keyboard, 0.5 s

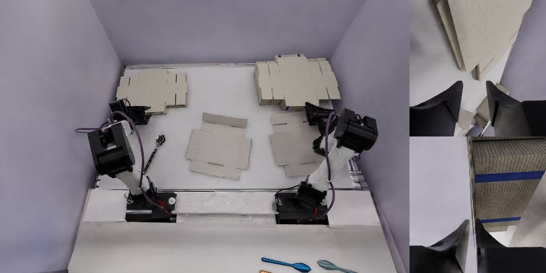R 444 863 606, -6 8 99, 0 100 -8, 9. L -303 883 602, 10 64 76, -2 -77 64, 34. Camera 964, -3 88 46, 100 4 0

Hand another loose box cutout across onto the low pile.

R> r8 x9 L> d109 r38 i14 e1 z32
